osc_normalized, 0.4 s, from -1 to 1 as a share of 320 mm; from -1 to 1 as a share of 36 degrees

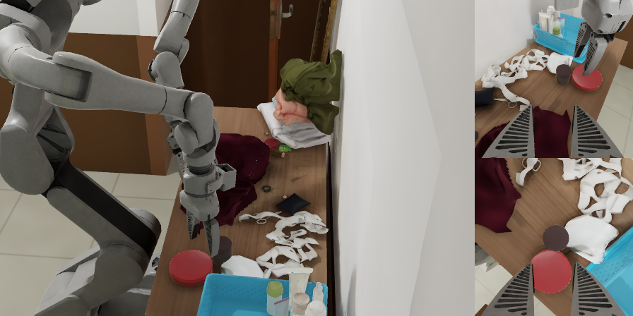R 474 -280 91, 0 1 -100, 77 -64 0, 74. L 434 -97 132, 42 -49 -77, -76 -65 0, 74. Camera 787 -1484 1261, -15 79 -59, 98 18 0

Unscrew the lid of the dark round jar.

[0.066, 0.057, 0.004, 0.000, 0.003, 0.006, -0.20, 0.000, 0.000, 0.000, 0.000, 0.000, 0.000, -0.25]
